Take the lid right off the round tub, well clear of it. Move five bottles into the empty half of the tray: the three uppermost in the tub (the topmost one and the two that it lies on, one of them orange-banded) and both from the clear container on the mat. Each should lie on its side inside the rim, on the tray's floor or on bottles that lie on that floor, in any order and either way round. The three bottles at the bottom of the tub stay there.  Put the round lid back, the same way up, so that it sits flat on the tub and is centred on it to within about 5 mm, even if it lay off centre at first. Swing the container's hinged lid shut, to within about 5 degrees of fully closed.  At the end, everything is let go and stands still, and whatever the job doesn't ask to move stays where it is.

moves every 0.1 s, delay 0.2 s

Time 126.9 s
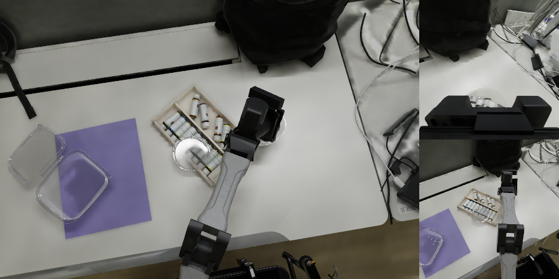C574 R552757338560560553578470445032

R505513502
R505512502
R504512501
R503511500
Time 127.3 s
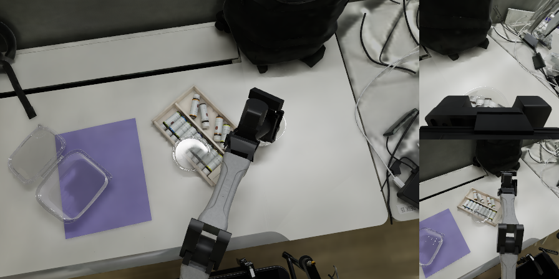C574 R553759338560560553578470445032

R502511500
R502511500
R502511500
R502510499
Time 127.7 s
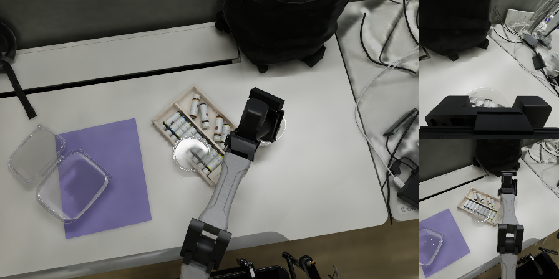C574 R553760339560559553578470445032

R500509498
R499508497
R499508497
R499508497
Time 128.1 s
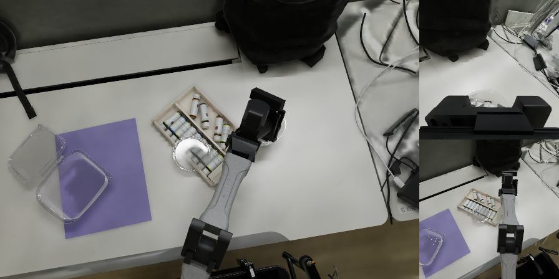C574 R554760339560559555578471445032

R499508496
R499507496497501501500
R499507496497501501500
R499506496497501501500
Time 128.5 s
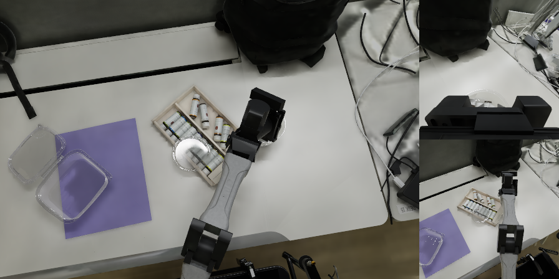C574 R554760339560558555578471445032

R498506495
R498505495
R498505496
R498505496
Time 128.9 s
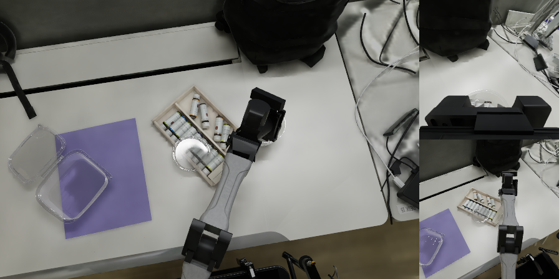C574 R554761339560559555578471445032

R498505496
R498505496
R498504496
R499504496
R499504496
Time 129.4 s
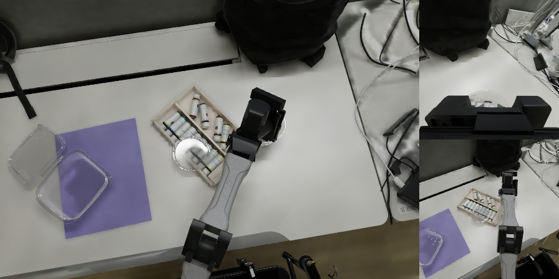C574 R554761339560559554578471445032

R499504497
R499504497
R499504497
R499504496
R499504497
R500504497
R499503497
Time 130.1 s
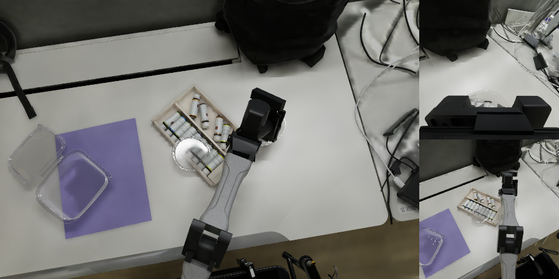C574 R554761339560559554578471445032

R499503497
R499503497
R500503497498500500495
R500503497498500500495
R500503497499499500490
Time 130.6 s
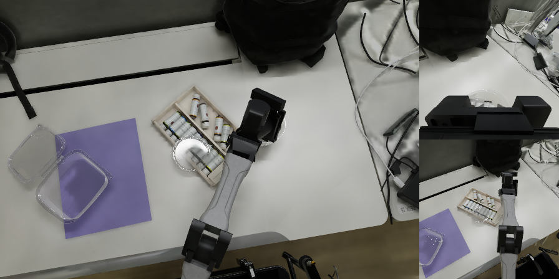C574 R554761339560559554578471445031

R500500501501499500490
R499500501500499500495
R499500501500499501490
R499500501500499501495
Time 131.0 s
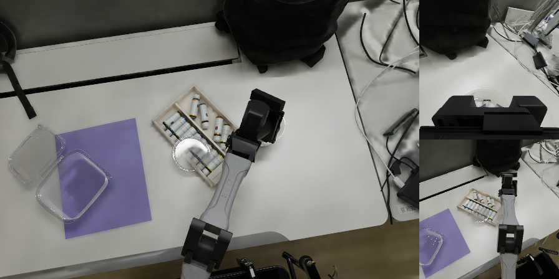C574 R554762338561560553578470445023

R499500501500499501495
R499500502501499501495
R499500502501499500505
R499500502
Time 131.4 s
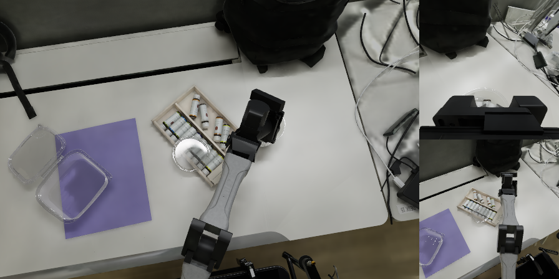C574 R554762338560560552578470445023

R499500502
hold
hold
hold
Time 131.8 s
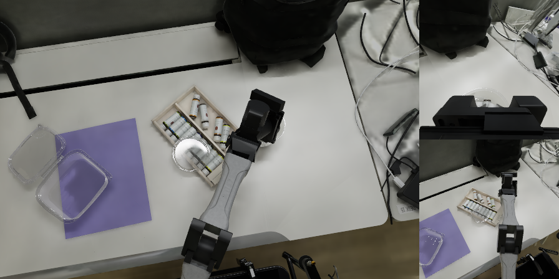C574 R554762338560560552578470445023

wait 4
R499499502
hold
R498498504
R496496506502498500500
R497491511505498499500
R498487515508498498500
R499479518510498497500
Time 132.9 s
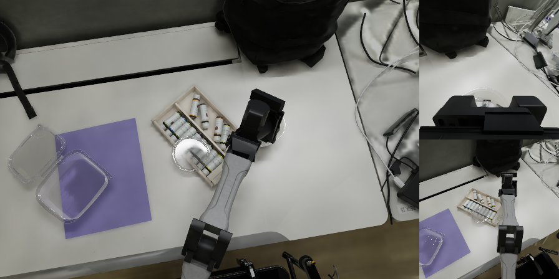C574 R554762338560560552578470445023

R499470522513498496500
R500456523515498495500
R500441524517499495500
R500428523518499495500
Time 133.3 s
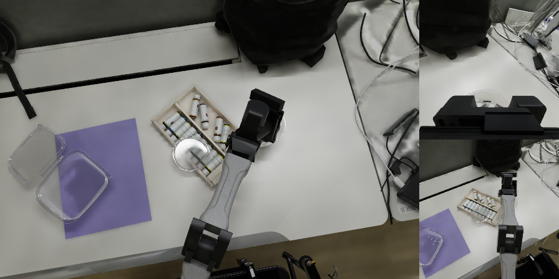C574 R554762339561558554578469445022

R500428523518499495500
R500429523518499495500
R500429524518499495500
R500429524518499495500
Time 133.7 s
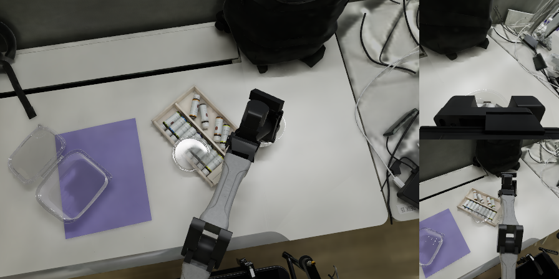C574 R554762339561558554578469445022

R500429524518499495500
R500429524518499495500
R501430523518499495500
R503418523519499494500
R506426519517500494505
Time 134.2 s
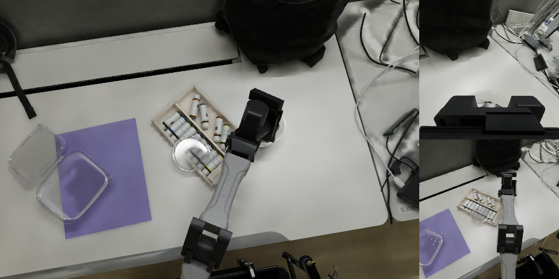C574 R553760340560557556579470446020

R509438515515501494500
R509458508511502496500
R507479504507502497500
R507489503505502498500
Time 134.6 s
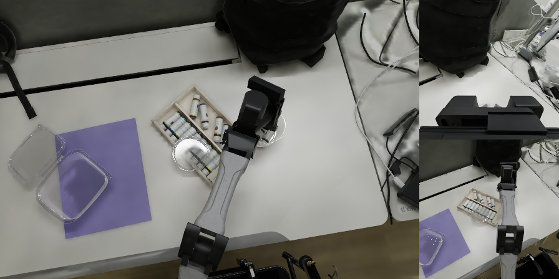C574 R553741345561547563578474443019

R507491503505502498500
R507490503505502498500
R507491503505502498500
R507490503505502498500
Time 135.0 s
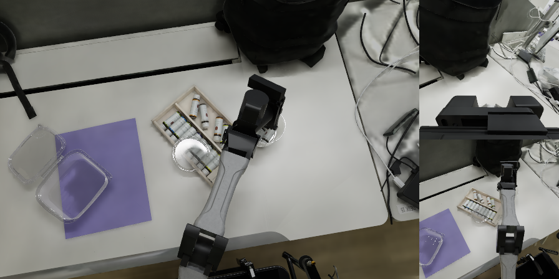C574 R553741345561547563578474443019

R507491503504502498500
R506492501503501498500
R506493501503501499500
R504498500
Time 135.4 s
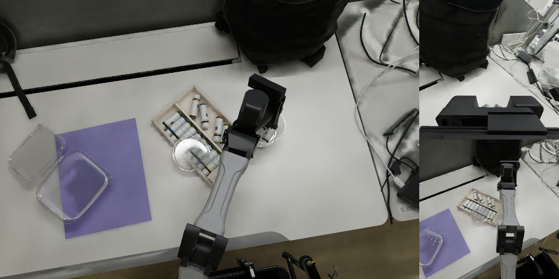C574 R553739346562545564578475442019

hold
R502500499
R502501498
R502500499
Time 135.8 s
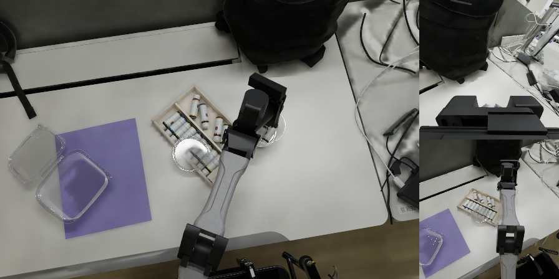C574 R553738347562543565578476442019

R501501498
R501501498
R501501498
hold
hold
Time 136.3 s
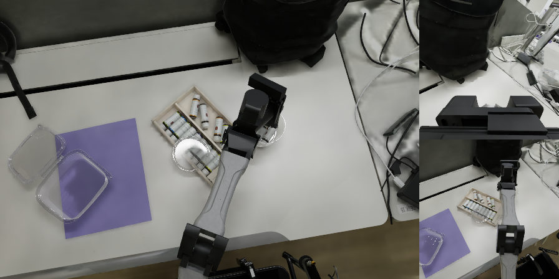C574 R553739347562544565578476442019

hold
hold
hold
hold
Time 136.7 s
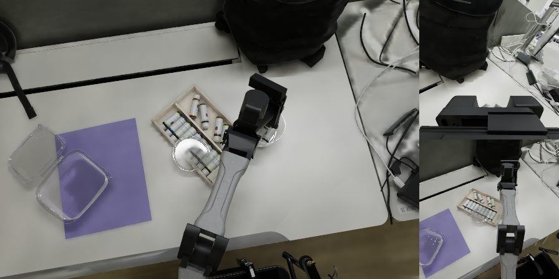C574 R554738346562544565578476442019

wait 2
R498500501
R496499501499498500500
R489495501499495501500
R481492502498492503500
R470489504498486504500
R461486508499481505500
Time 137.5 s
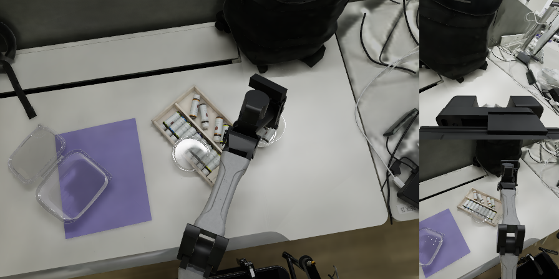C574 R553739345561546564578475443019

R452494508498477507500
R444499513498474507500
R439509515498472508500
R436516514497471509500
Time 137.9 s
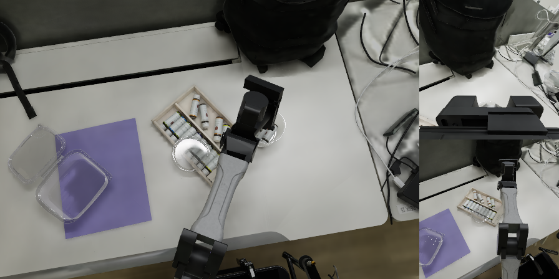C574 R544734344549550572587480455019

R450516511497476507500
R452515509497477506500
R451514507497476506500
R458512505497480505500
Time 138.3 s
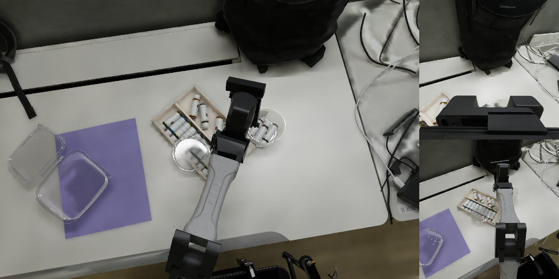C574 R530738347529554579596486475019

R454515506498478506500
R450520505497477507500
R454522503497479506500
R455529505497480506500
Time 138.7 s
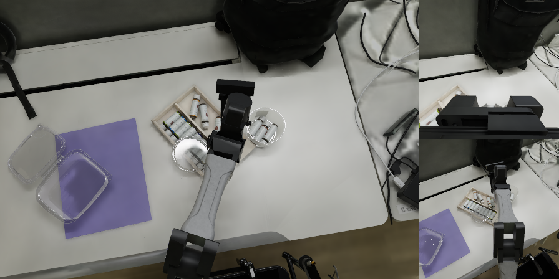C574 R521741348512557581599492491019

R456537506496480506500
R462537507497483505500
R468547508496485505500
R475553509496488504500
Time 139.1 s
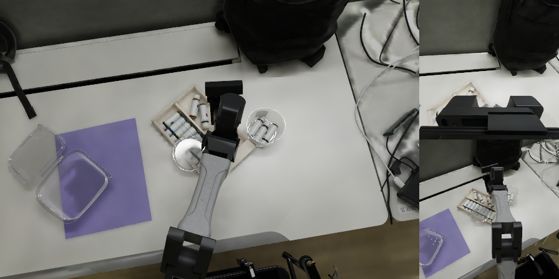C574 R511743349498557582600496506019

R479553509496490503500
R483544506496492502500
R485536506497494502500
R486530507499494501500
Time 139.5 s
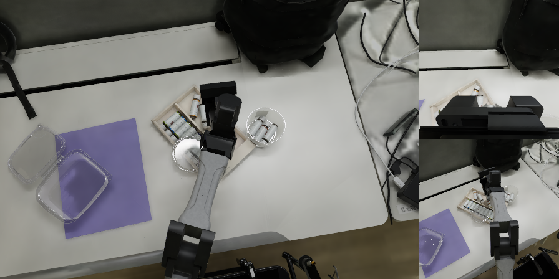C574 R508752351491559580599499512019

R487530507499495501500
R487533506498495501500
R487533505497495502500
R487535503497495502500
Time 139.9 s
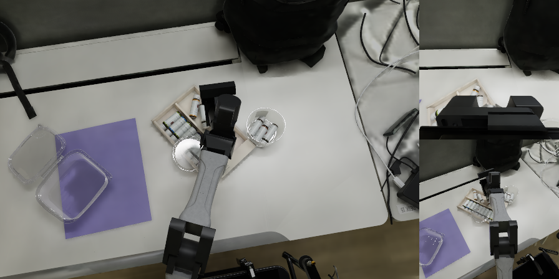C574 R508753352491558581599498512019

R486535502497495502500
R486535501496495502500
R487534501497495502500
R487535500496495502500
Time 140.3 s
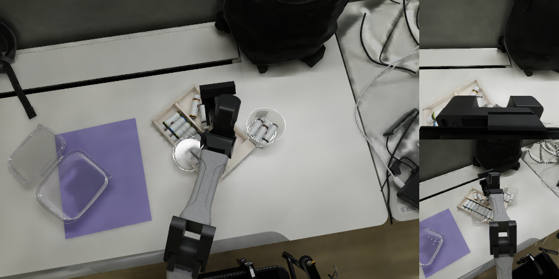C574 R508755353491557581599498513019

R486532500496495502500
R486530500497495501500
R486529500497496501514
R487528499497496501512
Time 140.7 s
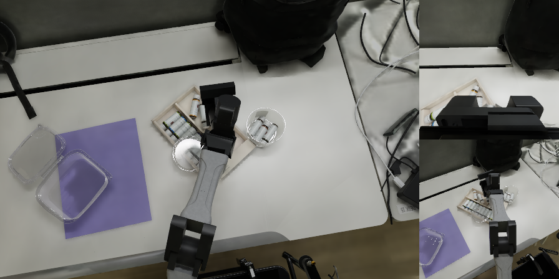C574 R508757353490558581599499513019

R487529499496496502508
R487531497495496502500
R488530496495496502500
R491525495495497501500
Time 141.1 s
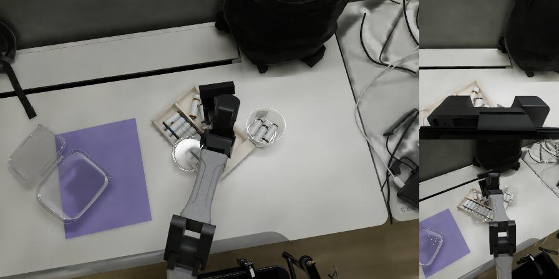C574 R507757354490556582599498514029

R495513497497498501500
R499502498
R500501498
R501502498
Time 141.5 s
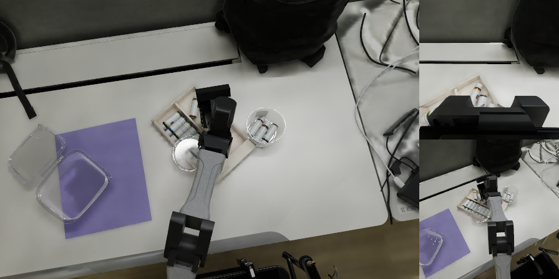C574 R504763354487559580599500517029

hold
hold
hold
R502495501501500500500
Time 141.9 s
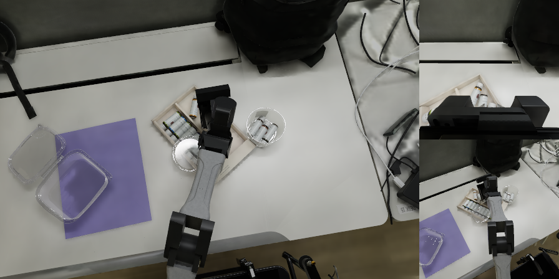C574 R504764353486560579599500517029

R502490502
R502477503503500499500
R502466505505500498500
R502454504506501498500
R503439504506501499500
R504430501507502500500
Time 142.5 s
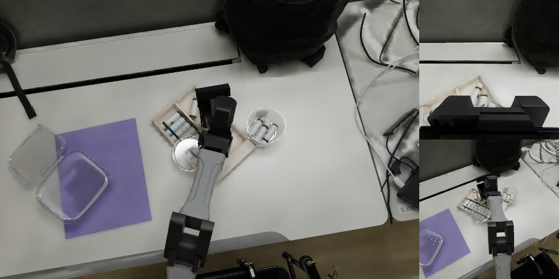C574 R504763353486560579599500517029

R505423500509504501500
R504430497510507504500
R501445492510509507500
R501462487510512511500
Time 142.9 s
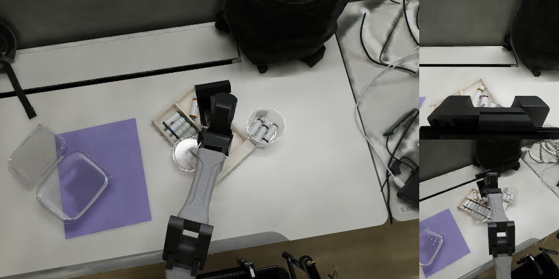C574 R503751352486558580599501516029

R502473485511515514500
R504474484512518517500
R507467486515520517500
R509459488518522517500
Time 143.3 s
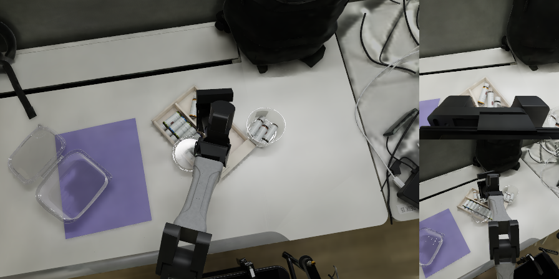C574 R500752344487557581599515506029

R510454490521523517500
R509454491521524517500
R508458490521524517500
R508462489520524518500
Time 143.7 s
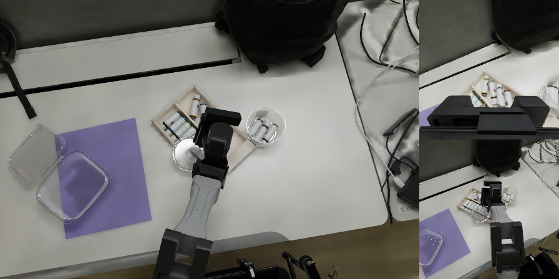C574 R499753335493551586594532488029

R508465487519523518500
R507466486519523519500
R506465485519523518500
R506465485519523518500
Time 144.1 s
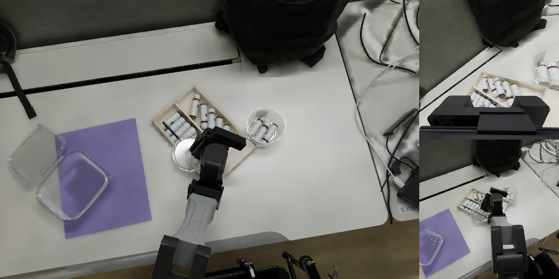C574 R498755328502545589582550473029

R506464485520523518500
R506464485520523519500
R505466484520523519500
R503466483519523519500
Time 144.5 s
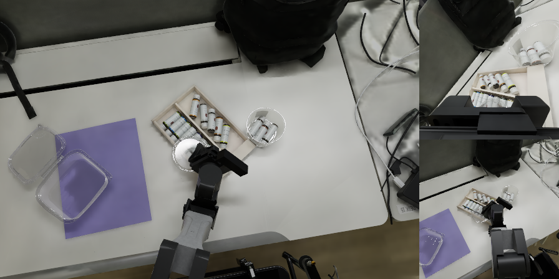C574 R498756320514540591565565461029

R502467483519523519500
R502467482519523519500
R504468482520523519500
R504471481519523519500
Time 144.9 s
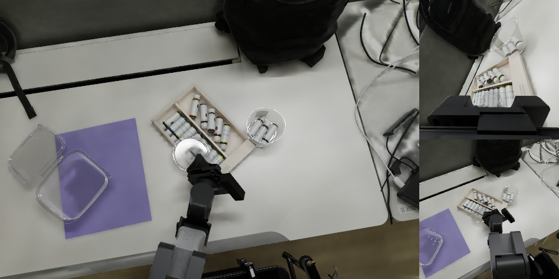C574 R497758312525538589543578455029

R505473480519523519500
R505476480519523520500
R505479479519524520500
R505484478518523520500
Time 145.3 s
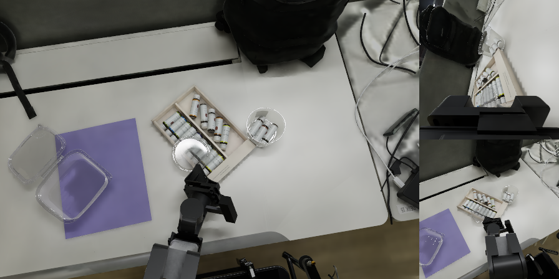C574 R496759304536536586519587455029

R505490478516522519500
R507492483513518514500
R509496488511515511500
R509495492511513509500
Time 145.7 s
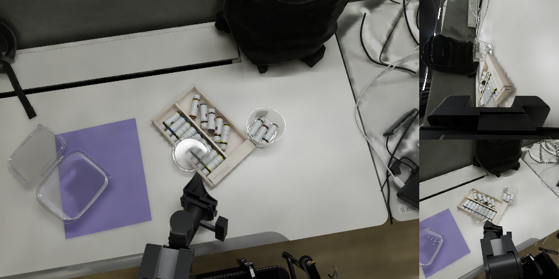C574 R495760298545536582496592462029

R508496492510511508500
R507496494508508505500
R507495496508506503500
R508494499507505502500
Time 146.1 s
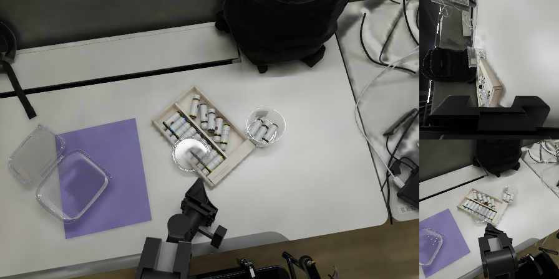C574 R496763296550536579486593466029

R508494500507505501500
R508490501507505501500
R507487503507504500500
R507487503507504500500
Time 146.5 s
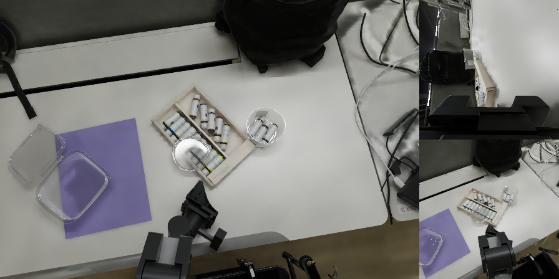C574 R497767295550537578483593467029

R507487503507503500500
R506487501506503500500
R506486500506503500500
R506486500506503500500
